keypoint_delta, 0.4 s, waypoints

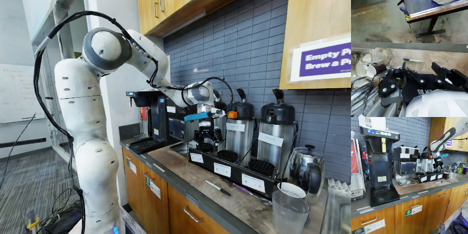R 147 289 620, -2 94 -34, -66 25 71, 87. Camera 474, -1 18 98, 100 3 0

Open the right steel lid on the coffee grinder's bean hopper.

R464429508533519551526503550
